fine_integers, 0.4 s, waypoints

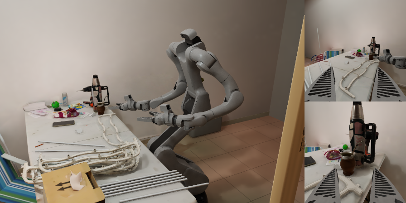R 283 -541 90, 64 -74 -21, -76 -65 0, 104. L 203 99 242, 55 -82 -14, -83 -56 0, 119. Base. Camera 707 1658 941, -32 -88 -34, -94 34 0
28333,-54134,8984,19153,-8797,15508,10385,20305,9885,24159,17598,-9426,15299,11915,0,0,0

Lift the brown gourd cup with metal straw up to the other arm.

28326,-54116,8967,19161,-8781,15500,10413,20314,9878,24153,17613,-9416,15292,11915,1910,623,-99
